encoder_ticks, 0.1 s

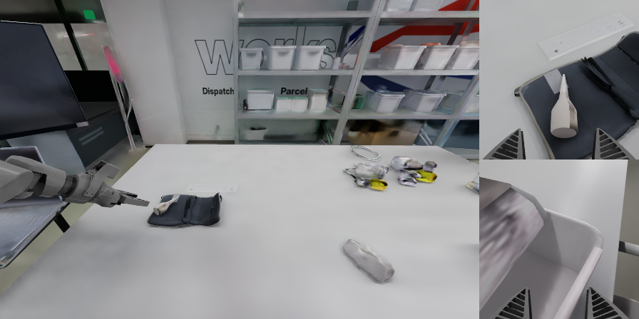R joints -118 -70 32 -61 106 -13 -29, 95 -972 74, 23 -73 -65, -95 -30 1, 54. L joints 81 66 -19 -103 -34 53 -46, 400 427 150, 57 -32 -76, -50 -87 -1, 68. Base. Camera -118 25 639, 86 0 -50, 0 -100 0
706,1255,2407,1354,3258,1900,1713,54,2966,2798,1830,878,1661,2653,1529,68,0,0,2048

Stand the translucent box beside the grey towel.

713,1266,2419,1350,3232,1891,1710,54,2972,2801,1819,874,1659,2659,1525,69,0,0,2048
